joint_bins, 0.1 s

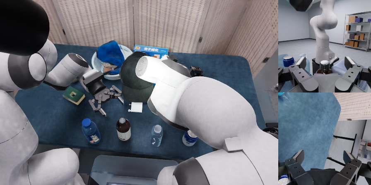R joints 1 -21 16 -153 -57 125 -17, 433 -277 281, 32 -69 -65, 27 -59 76, 85. L joints 22 23 -21 -128 -42 74 108, 302 63 232, -72 -69 -3, -69 72 1, 85. Camera -100 -71 996, 54 4 -84, 7 -100 0

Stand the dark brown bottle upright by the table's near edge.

done
